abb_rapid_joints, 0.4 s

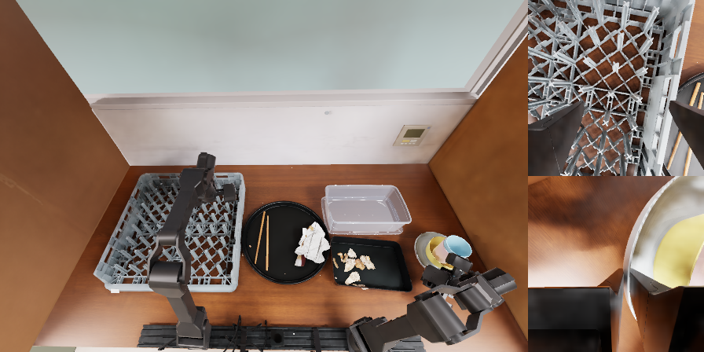R joints -70 97 53 -23 -23 -123, 187 -561 56, 49 -20 -85, 71 -47 52, 3. L joints -2 104 98 -66 -4 -13, 408 246 192, 31 7 -95, 20 -98 0, 85. Camera -58 19 899, 64 4 -77, 3 -100 -3
T_ROB_R: MoveAbsJ [-69.7,97.2,53.0,-23.2,-23.0,-123.2], vmax, fine, tool0;
T_ROB_R: g_MoveTo 2.8;
T_ROB_L: MoveAbsJ [-2.2,104.0,97.8,-65.6,-4.3,-12.8], vmax, fine, tool0;
T_ROB_L: g_MoveTo 85.1;

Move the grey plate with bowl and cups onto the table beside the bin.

T_ROB_R: MoveAbsJ [-69.6,98.7,51.5,-20.2,-23.0,-123.0], vmax, fine, tool0;
T_ROB_R: g_MoveTo 0.0;
T_ROB_L: g_MoveTo 85.4;
